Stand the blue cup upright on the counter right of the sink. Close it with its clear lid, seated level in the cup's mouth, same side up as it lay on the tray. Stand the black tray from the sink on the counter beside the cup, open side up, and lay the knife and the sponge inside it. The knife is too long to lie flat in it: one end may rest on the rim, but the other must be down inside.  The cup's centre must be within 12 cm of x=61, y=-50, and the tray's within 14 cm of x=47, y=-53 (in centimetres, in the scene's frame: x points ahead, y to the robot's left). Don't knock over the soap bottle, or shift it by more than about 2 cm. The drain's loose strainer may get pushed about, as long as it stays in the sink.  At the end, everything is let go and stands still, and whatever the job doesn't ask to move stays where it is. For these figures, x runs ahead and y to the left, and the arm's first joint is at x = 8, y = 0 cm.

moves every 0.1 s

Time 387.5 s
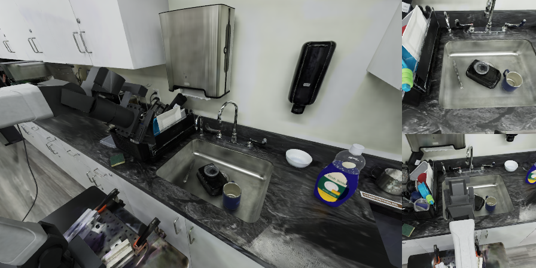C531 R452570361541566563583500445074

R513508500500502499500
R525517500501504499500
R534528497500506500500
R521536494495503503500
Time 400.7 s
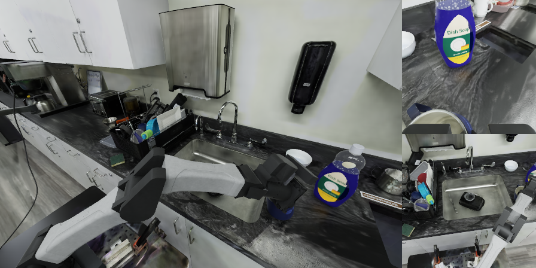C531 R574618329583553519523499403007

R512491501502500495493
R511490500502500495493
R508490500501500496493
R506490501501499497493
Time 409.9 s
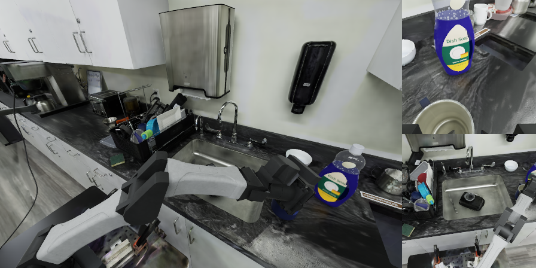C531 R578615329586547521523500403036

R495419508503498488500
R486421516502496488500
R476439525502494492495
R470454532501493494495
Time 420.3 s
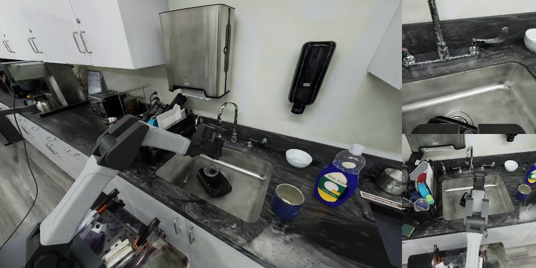C531 R524621401564547560569499427000

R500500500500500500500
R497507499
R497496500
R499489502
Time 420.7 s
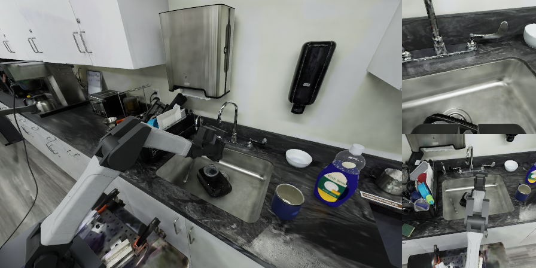C531 R524625400563550559569499427000

R499489502
R495503504502499498514
R491518506503498498509
R488525504501498499507
R481545501497497503504
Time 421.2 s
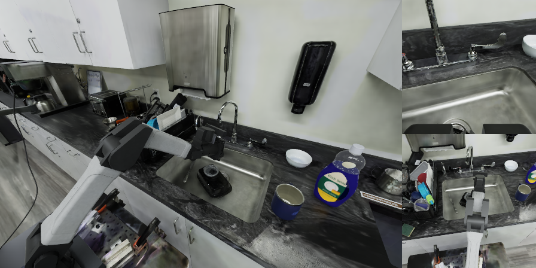C531 R525625402566542562569499428010

R479551500497497504511
R480548500497498503500
R483535499497498503500
R485528500498498502508
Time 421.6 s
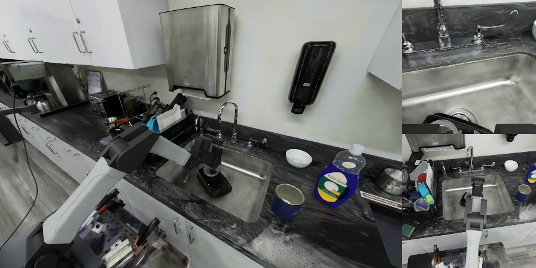C531 R522636403564544563570499429019

R487522501499498501508
R487523500
R486526499498498503500
R486526499498498503500
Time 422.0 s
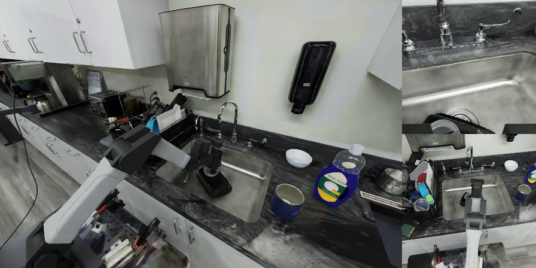C531 R521639403564543564571499429025

R486524499498499502500
R486522499498499502500
R486522499498498502500
R487521499498498502500
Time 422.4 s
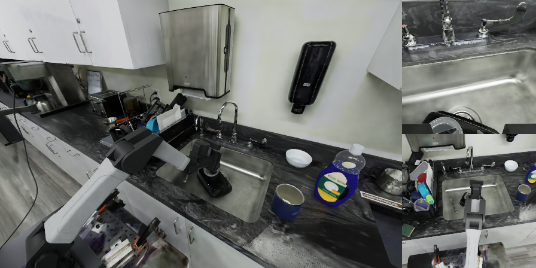C531 R520642404564542564571499430025

R488518497498499503500
R489516497498499503500
R490512497
R490512497
R490512497
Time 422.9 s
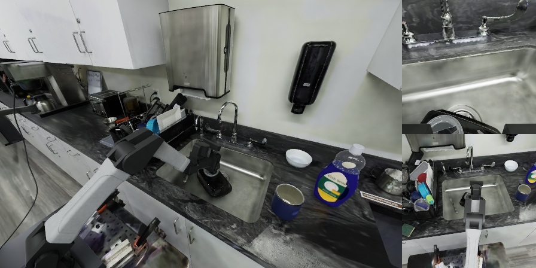C531 R520643404564543564571499430025

R490512497
R491510499
R494505500
R497502501
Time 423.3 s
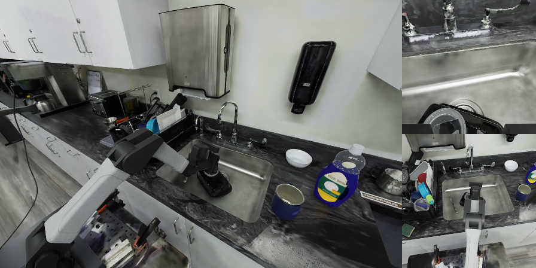C531 R517646403562545564572499430025

hold
hold
hold
R503507503
R505515506
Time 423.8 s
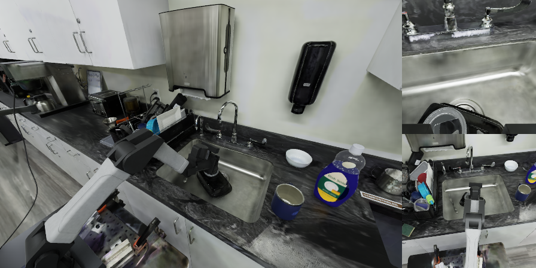C531 R517648403562546564572500430025

R507520508
R510516511500500500500
R511499512
R512492513503500497500
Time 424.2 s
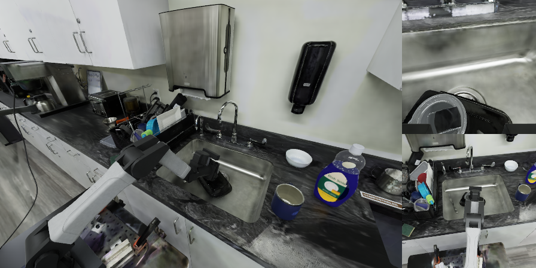C531 R517658403561550562572500430025

R512491513504500497500
R510493511503500497500
R507497509502500498500
R507497508503500498500
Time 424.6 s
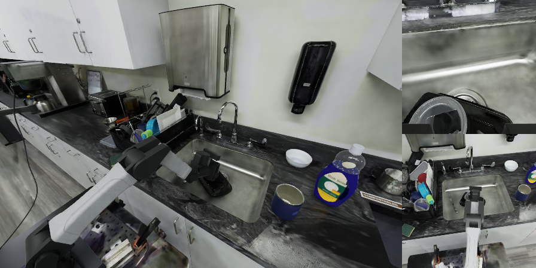C531 R518660404561549562572500430025

R508497508503500497500
R507499507502500498500
R506501506
R506503505
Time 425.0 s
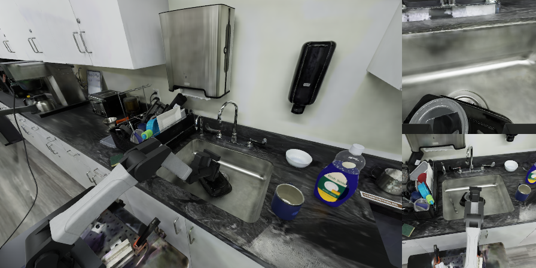C531 R518660405561547563572500430025

R505503504
R505502503
R505501502
R505501502
R505501502
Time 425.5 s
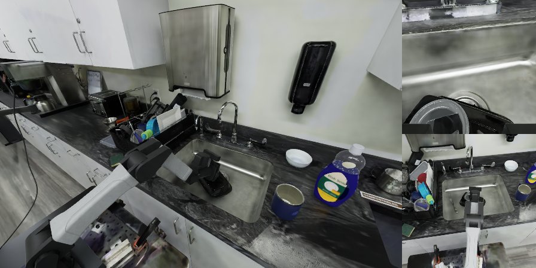C531 R518661406561546564572501431025

R505501501
R503500501
R503499500
R502499500
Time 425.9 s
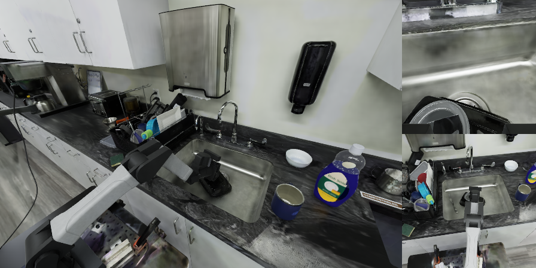C531 R519661406561546564572501431025

hold
R501498500
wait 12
R501499500500500499475
R501499500500500499475
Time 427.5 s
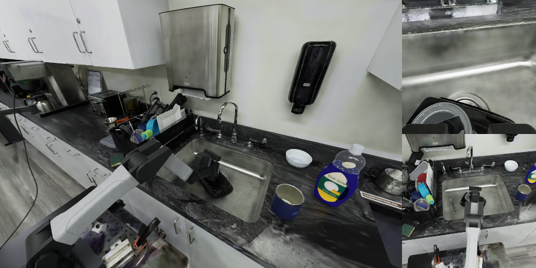C531 R519661406561546564572501431009

R501499499500500500490
R501500499500500500493
R501500500500500500493
R500500500500500500493
R505481504503500498493
R508463508505500496493
R510443508505501495493
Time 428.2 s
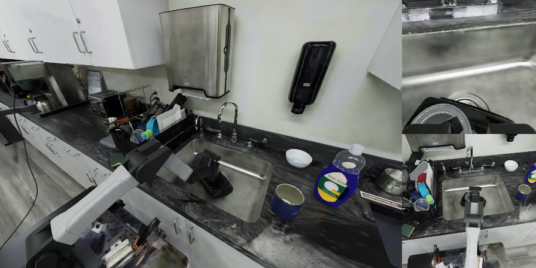C531 R519661406561547564572500431008

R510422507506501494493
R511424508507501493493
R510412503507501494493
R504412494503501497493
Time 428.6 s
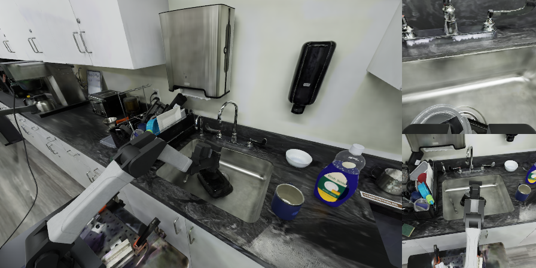C531 R520645407562545564572500431008

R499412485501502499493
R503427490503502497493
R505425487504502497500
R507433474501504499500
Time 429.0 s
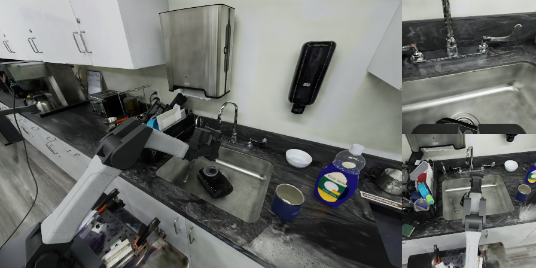C531 R520626404562546563571500430000

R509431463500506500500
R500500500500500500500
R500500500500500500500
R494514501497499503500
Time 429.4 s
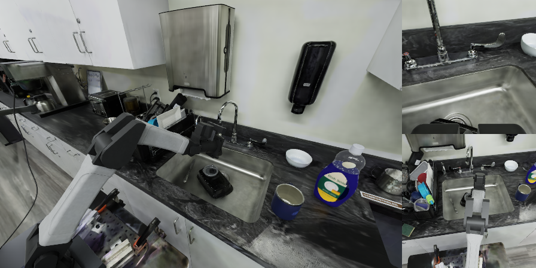C531 R522620399564548560569499428000

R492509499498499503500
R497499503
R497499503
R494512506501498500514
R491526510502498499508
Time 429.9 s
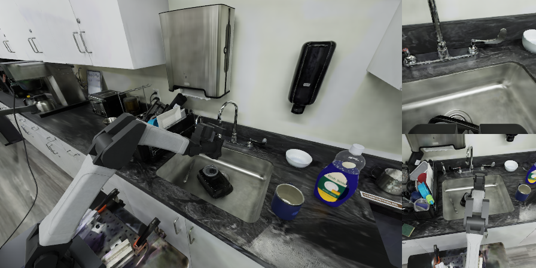C531 R523621400564546561569499428007

R486543511501497501510
R480559509498496503500
R481551503497497505505
R484544502497498504505
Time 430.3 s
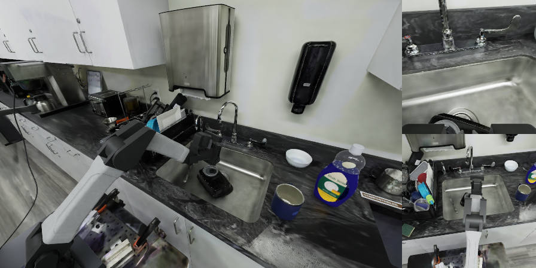C531 R520633403563546563571499430013

R488532504500498502506
R489529506
R488526503500498502500
R487526502499498503506
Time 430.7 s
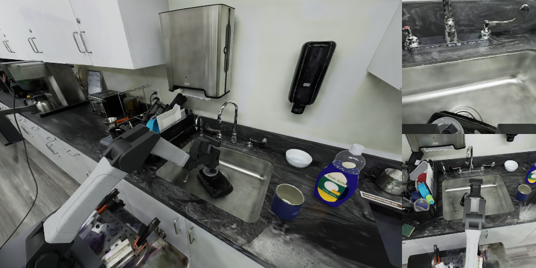C531 R519640405562545564572499430020

R488522502499498502506
R489521503
R489522502500498502500
R489521502
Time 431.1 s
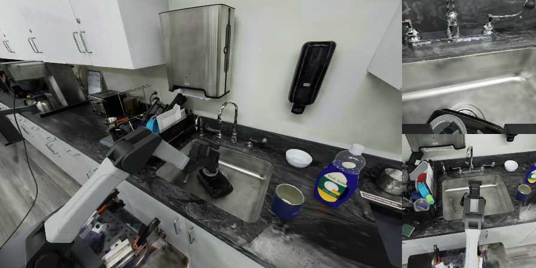C531 R518643406562545564572499431025

R490518502
R490517502500498503500
R490517503
R491514503
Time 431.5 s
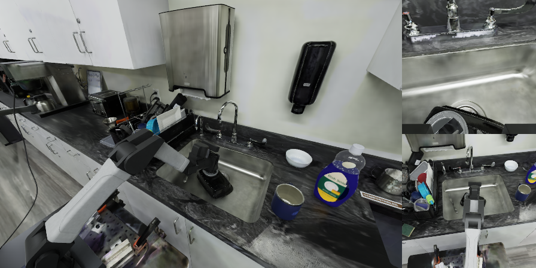C531 R517647405562546564572499431025

R492510503
R493505504
R493503504
R494504503
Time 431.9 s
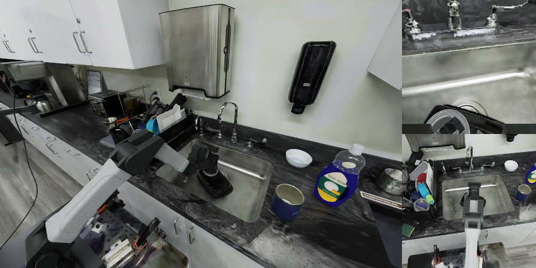C531 R516648406561545565573499431025

R495504501
R496505499
R497504498
R498504498
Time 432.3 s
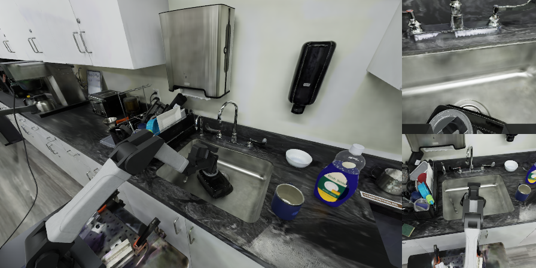C531 R516648407561545565573500432025

R498504498
R499502498
R500502499
hold
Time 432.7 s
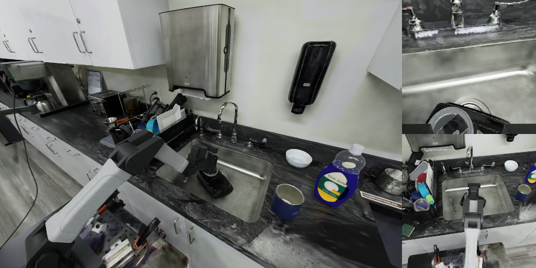C531 R515649406560546565573501432025

hold
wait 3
R506506503499501499500
R511513506
R511509507
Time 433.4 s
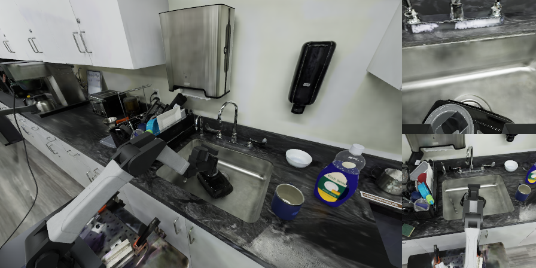C531 R515654406559548564573501432025

R512506507
R514499509501501496500
R515493510502501496500
R513495507502501496500
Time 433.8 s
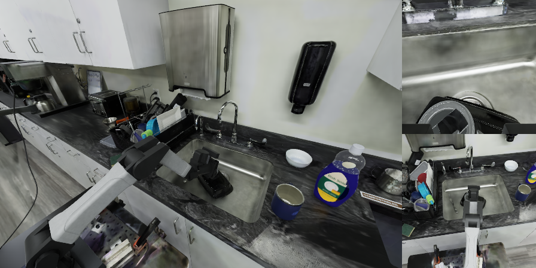C531 R516659407559549564573501432025

R511497505501501497500
R510498504501501497500
R510494505502501496500
R510493505502501496500
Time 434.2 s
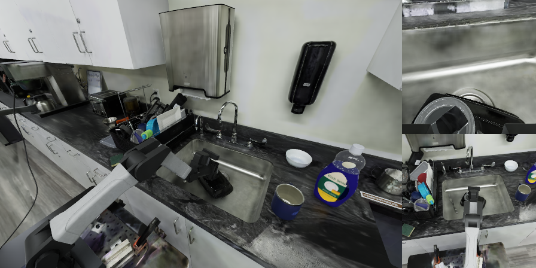C531 R516662407559549564573501432025

R511493505502501496500
R510495505502501496500
R510497505501501497500
R509496504501501497500
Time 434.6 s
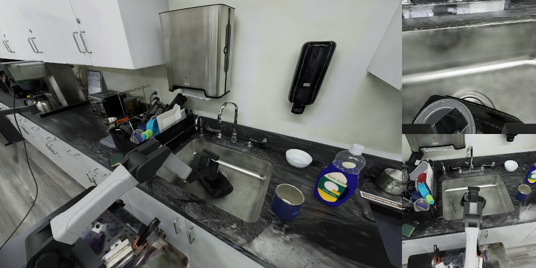C531 R517662408560548565573501432025

R508496503
R507496502
R507496502
R507496502
R507496502
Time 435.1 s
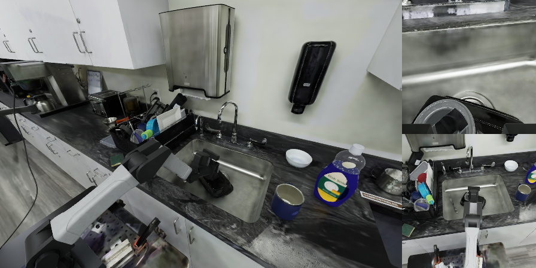C531 R517662409560547565573501432025

R506496501
R505496500
R504497499
R504497500
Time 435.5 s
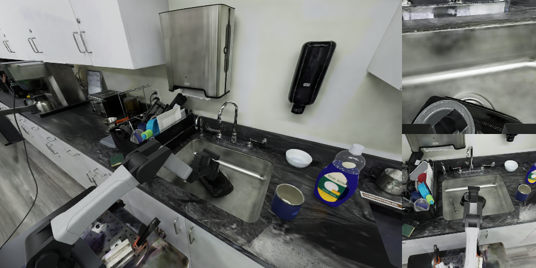C531 R518662409560547565573500432025

R503497500
R502497500
R501497500
R501497500
R501497500
R501497500
R501497501
R501497501
R500497501
R501497501
R501498501
R501498501
R500498501
R500498501
R500498501
R502498501500500500491
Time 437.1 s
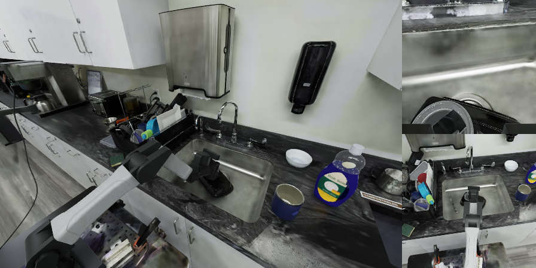C531 R518662409561547564573499432021

R503497502500500500491
R504497503
R503500503
R501503501
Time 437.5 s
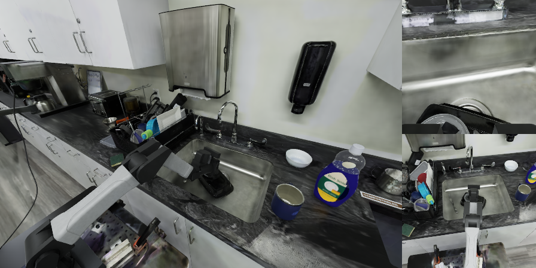C531 R520659410561545565573499432016

R499506500
R497509498
R497510498
R497509498
R497509498
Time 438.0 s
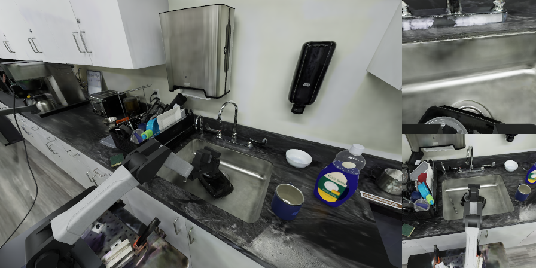C531 R520659411561545565573499432016

R498509497
R498508498
R498507498
R498503500
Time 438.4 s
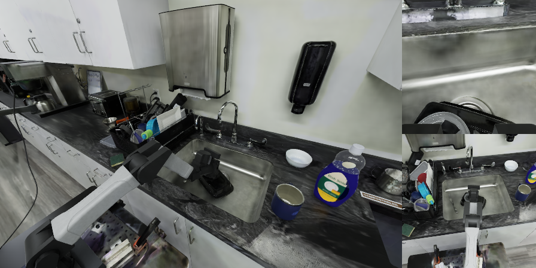C531 R519661410561547564573499432016

hold
hold
hold
R500499500501500500493
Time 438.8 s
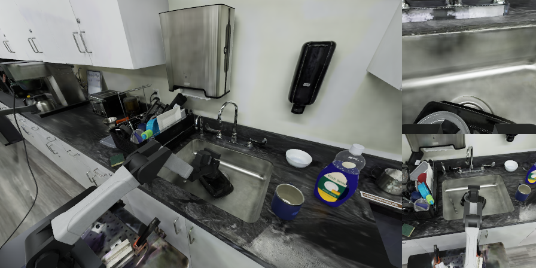C531 R519662410561547564573499432013

R500499500501500500493
hold
hold
hold
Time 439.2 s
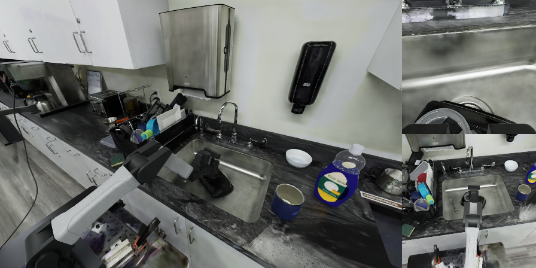C531 R519661410561546564573499432009

hold
R499500500500500500491
R499500500500500500491
R499500499500500501492
